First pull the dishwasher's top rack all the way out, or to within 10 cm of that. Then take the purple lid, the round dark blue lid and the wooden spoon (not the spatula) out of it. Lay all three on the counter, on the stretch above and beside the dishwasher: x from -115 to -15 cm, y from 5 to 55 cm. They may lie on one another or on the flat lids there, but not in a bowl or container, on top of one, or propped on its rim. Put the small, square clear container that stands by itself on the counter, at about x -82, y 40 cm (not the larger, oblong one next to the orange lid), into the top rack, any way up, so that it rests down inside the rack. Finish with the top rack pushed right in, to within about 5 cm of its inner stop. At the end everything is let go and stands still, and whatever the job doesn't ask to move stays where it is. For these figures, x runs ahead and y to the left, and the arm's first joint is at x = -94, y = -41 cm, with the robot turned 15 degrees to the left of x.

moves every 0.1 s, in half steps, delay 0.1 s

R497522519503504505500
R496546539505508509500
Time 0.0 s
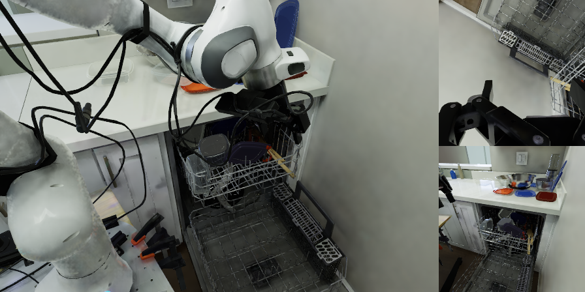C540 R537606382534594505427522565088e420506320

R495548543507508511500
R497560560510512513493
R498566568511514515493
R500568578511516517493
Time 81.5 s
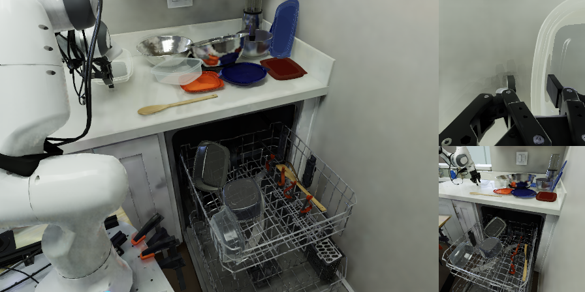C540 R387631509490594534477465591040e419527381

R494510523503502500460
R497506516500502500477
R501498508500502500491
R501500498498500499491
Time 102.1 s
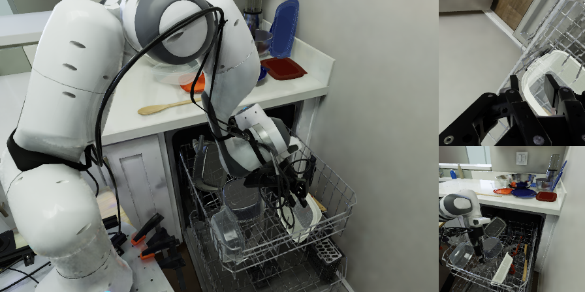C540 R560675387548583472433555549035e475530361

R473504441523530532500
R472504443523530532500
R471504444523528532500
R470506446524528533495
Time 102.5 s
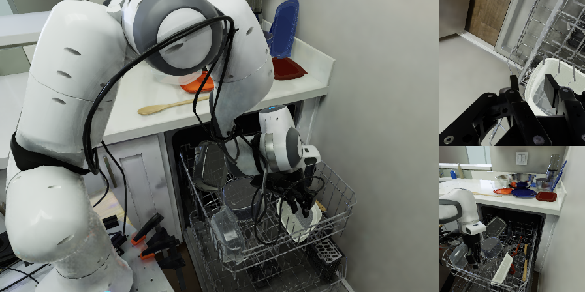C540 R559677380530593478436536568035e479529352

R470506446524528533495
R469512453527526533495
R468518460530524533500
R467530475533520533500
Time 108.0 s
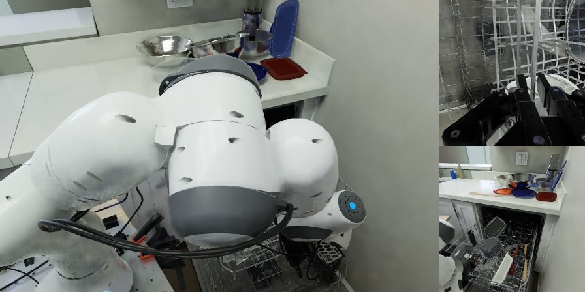C540 R553697376484591538467459585018e499550310

R502500501501500498493
hold
hold
hold
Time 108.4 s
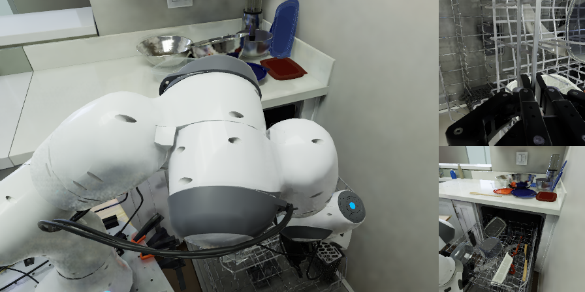C540 R553697376484591538467459585010e499550310

hold
hold
hold
hold
R500500500500500500489
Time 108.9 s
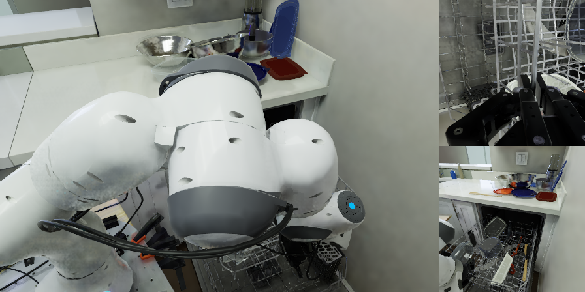C540 R553697375484591538467459585010e499550310

R500500503500500500489
R500500503500500500490
R500500503500500500495
R500500503500500500495
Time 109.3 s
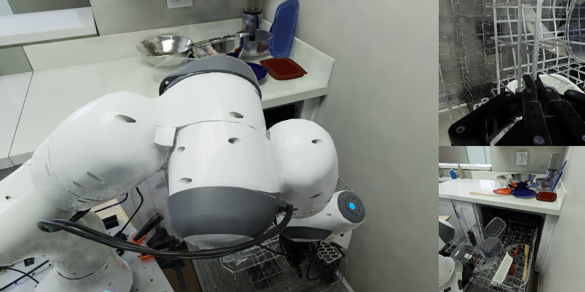C540 R553697375484591538467459585005e499550310

R500500503500500500495
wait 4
R490500531503500503495
R478500557507500504495
R478500560507500504495
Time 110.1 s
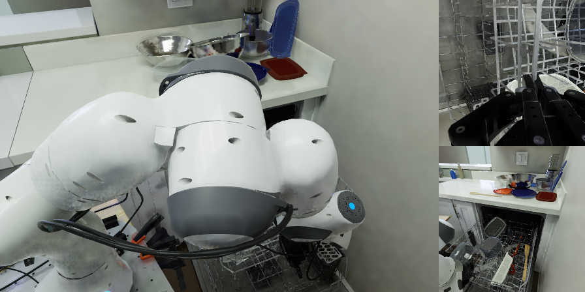C540 R553697376485591538467459585005e499550310

R469500584510500506495
R462500599512502507495
R457500610514502509495
R455500619515502510495
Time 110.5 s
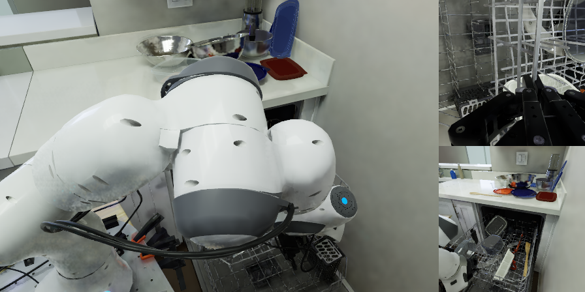C540 R550697384484590541466456583005e500551311

R454500621515504510495
R454500621515504510495
R455500619515504510495
R456500617517504511495
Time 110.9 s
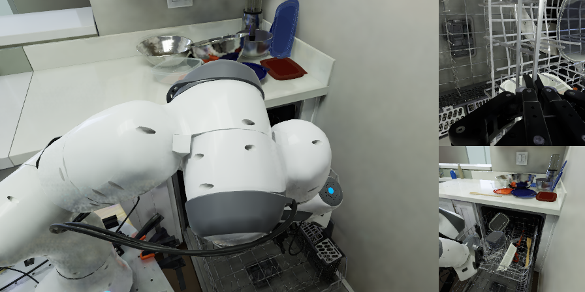C540 R544697398482587547466450580005e502554314

R456500617517504511495
R456500617517504511495
R455500619517504511495
R454500621515502513495
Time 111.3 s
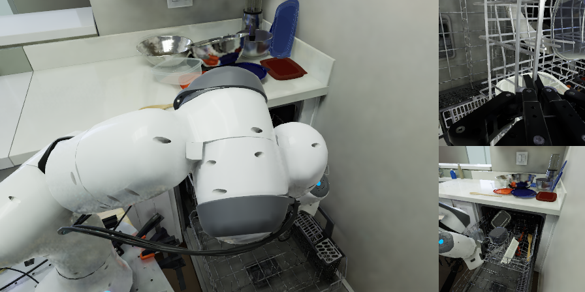C540 R539697411481583552468445577005e504558317

R453500625517502514495
R452500626517502514495
R453500628517502514495
R453500628517502514495
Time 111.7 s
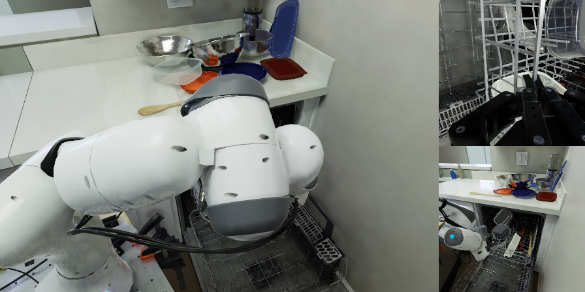C540 R534696424479580557469440573005e506563321

R453500628517502514495
R454500626517502514495
R453500628518502515495
R453500628518504515495
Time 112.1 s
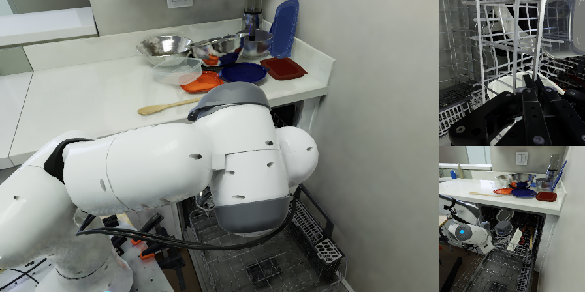C540 R528696438477576561470435569005e508569325

R454500626518504515495
R453500628518504515495
R453502628517504514495
R453502628517504514495
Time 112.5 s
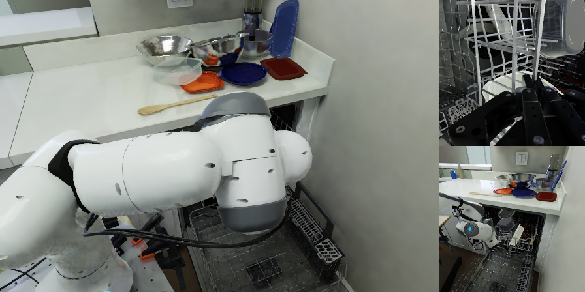C540 R523696452475571566472429565005e509576331

R453502628517502514495
R455502629517502514495
R454502626518504515495
R454502626517504514495
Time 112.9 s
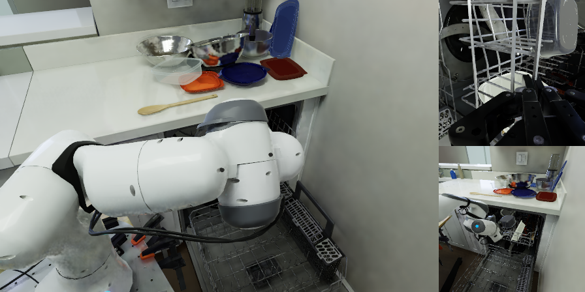C540 R517696466472566570473425560005e509582337

R454502626517504514495e486576567
R464502605515504513495
R470504592512502510495
R474504580511502509495
